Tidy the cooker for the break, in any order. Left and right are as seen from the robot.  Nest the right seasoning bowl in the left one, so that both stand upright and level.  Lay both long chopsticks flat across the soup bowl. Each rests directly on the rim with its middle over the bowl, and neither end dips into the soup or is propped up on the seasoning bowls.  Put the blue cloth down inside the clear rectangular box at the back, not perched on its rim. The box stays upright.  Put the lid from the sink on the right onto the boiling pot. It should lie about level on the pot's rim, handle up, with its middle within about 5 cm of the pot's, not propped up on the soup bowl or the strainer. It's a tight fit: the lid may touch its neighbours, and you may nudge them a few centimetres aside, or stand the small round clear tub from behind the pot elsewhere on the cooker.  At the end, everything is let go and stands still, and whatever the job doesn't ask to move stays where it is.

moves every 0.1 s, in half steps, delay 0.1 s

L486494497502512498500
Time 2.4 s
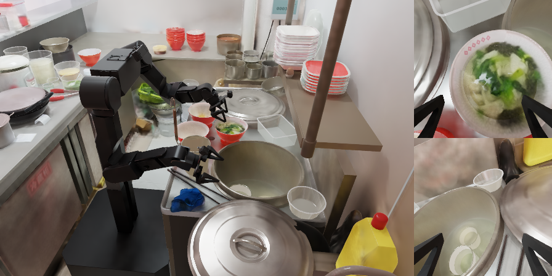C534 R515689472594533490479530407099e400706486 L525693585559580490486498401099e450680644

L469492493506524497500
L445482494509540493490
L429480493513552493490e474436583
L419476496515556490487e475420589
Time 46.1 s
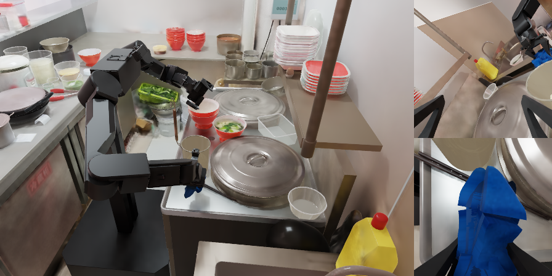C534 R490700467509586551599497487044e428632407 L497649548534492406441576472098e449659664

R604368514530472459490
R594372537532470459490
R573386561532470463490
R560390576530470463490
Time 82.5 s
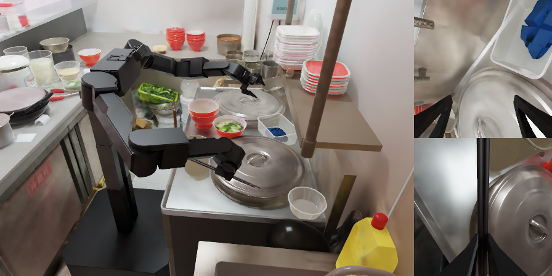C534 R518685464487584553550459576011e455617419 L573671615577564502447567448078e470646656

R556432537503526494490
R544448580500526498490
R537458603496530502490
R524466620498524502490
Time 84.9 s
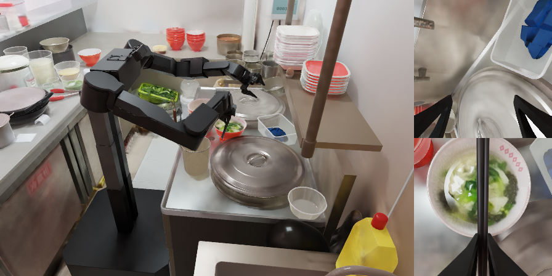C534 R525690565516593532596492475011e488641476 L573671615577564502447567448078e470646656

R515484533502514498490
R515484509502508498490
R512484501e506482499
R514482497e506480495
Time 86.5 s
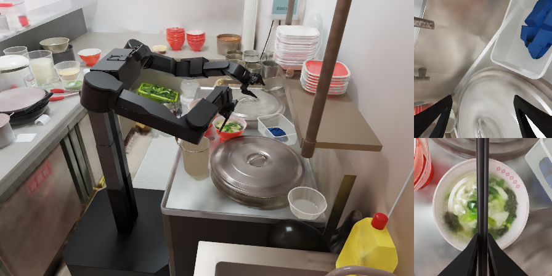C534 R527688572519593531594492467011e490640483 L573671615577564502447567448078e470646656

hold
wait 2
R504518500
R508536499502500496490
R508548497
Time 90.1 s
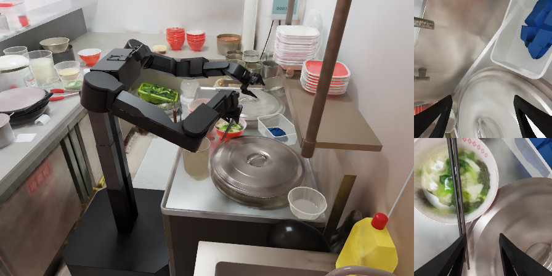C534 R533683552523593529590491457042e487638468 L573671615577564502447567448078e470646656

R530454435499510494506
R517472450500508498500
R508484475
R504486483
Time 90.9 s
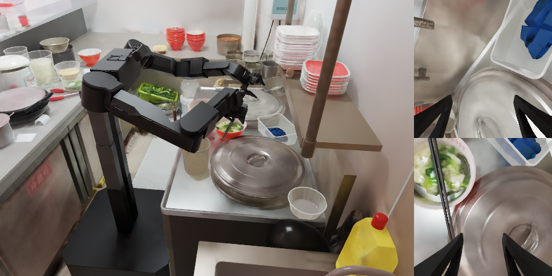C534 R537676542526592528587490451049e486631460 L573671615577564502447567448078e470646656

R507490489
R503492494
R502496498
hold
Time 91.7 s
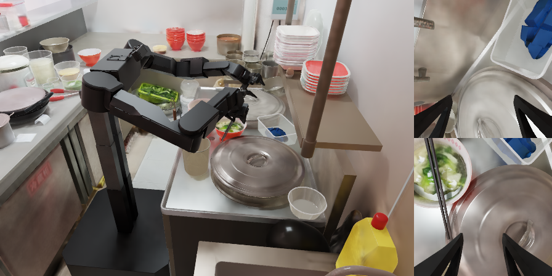C534 R538675540527592528586490451049e486630459 L573671615577564502447567448078e470646656

hold
hold
hold
hold
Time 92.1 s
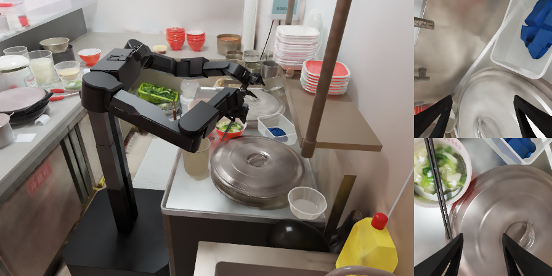C534 R538675540527592528586490451049e486630459 L573671615577564502447567448078e470646656

hold
hold
hold
hold
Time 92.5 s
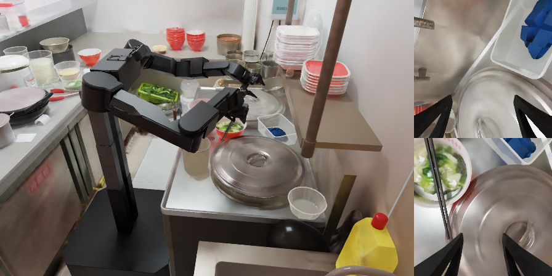C534 R538675540527592528586490451049e486630459 L573671615577564502447567448078e470646656

done
